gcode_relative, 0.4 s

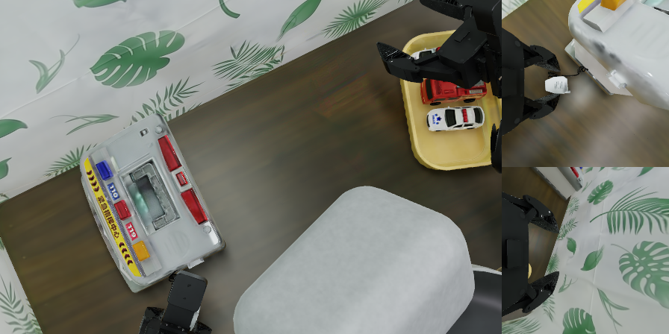R 380 -329 242, 79 23 -58, 28 -96 0, 92. L 160 187 16, 20 -13 -97, -75 -66 -7, 56. Camera 155 49 1144, 15 -9 -98, -50 -87 0

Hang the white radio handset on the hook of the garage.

T2 G91 G1 X1.1 Y0.2 Z-1.5 A1.7 B2.0 C-0.8 S55.8
